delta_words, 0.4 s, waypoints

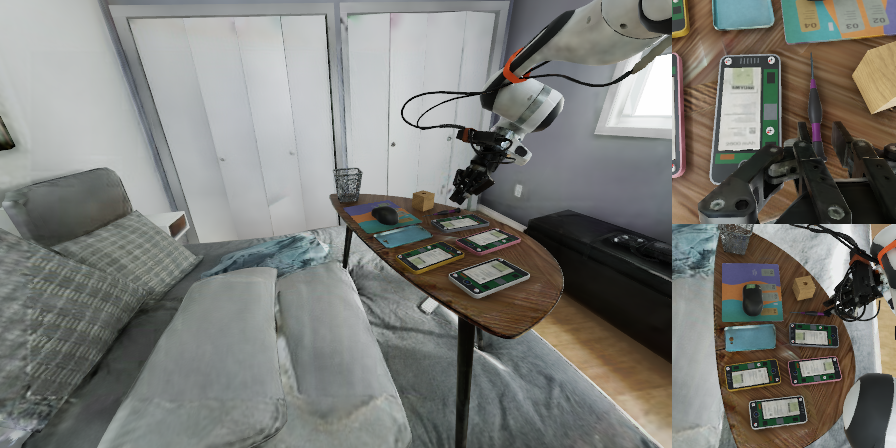R 353 277 730, -59 79 -17, -22 4 97, 26. Camera 327, -2 42 91, 100 5 0

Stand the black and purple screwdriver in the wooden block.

R left 10 down 22 tipaway 1 tipleft 2 close 1
